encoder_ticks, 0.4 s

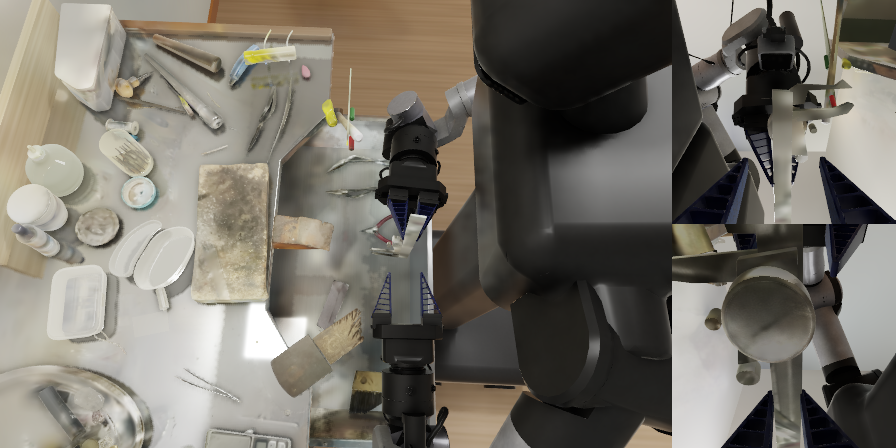R joints 16 -21 21 -92 -130 81 -34, 127 11 48, 10 96 26, -99 10 4, 21. L joints -28 53 -98 -75 19 -77 -96, 125 66 -28, 4 -99 13, 100 4 -5, 54. Camera 238 252 780, 2 -33 -94, -100 -5 0
2229,1804,2291,1000,572,2969,1667,21,1725,2648,931,1190,2264,1173,955,54

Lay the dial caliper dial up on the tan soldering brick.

2196,1637,2296,566,792,2678,1992,0,1804,2840,930,965,2284,1423,1134,31
